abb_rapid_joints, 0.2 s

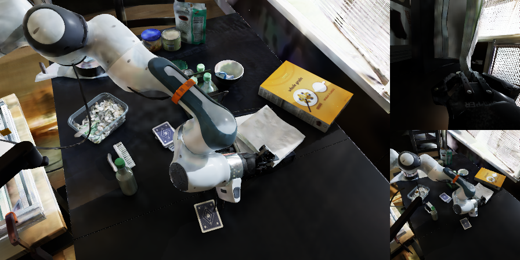R joints -3 78 -49 -80 146 126 -25, 715 -461 78, 89 -9 -45, 45 -4 89, 20. Camera 265 -736 844, 33 52 -79, 84 -54 -1
MoveAbsJ [-2.8,77.6,-49.0,-79.7,145.9,125.7,-25.3], vmax, fine, tool0;
g_MoveTo 20.1;

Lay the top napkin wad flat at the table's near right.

MoveAbsJ [-3.5,76.2,-49.0,-81.4,147.2,123.2,-27.0], vmax, fine, tool0;
g_MoveTo 0.0;
